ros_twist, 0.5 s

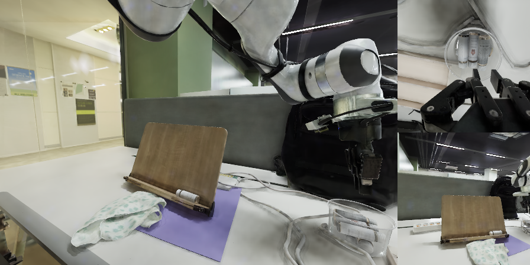R 593 -515 127, -11 -12 -99, 99 -4 -11, 26. Camera 84 -326 303, 89 45 -13, 45 -89 2

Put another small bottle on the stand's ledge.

twist: {linear: {x: 0.003, y: -0.002, z: -0.091}, angular: {x: 0.04, y: 0.00, z: 0.04}}
gripper: {position: 0.026}
